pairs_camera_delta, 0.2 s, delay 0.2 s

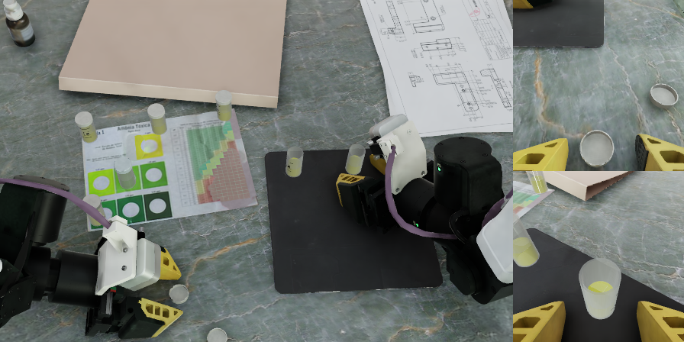R 137 1 835, -52 -36 77, 81 -48 32, 47. L -97 140 741, 89 21 41, 6 83 -55, 43. Camera 711, 1 -55 -83

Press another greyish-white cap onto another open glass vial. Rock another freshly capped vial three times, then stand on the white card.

R: position x=-3 y=-4 z=+3 rotation rx=+0.2 ry=+0.1 rz=+0.6 grip=-1 | L: position x=+0 y=+0 z=+1 rotation rx=+0.1 ry=+0.0 rz=+0.0 grip=-1
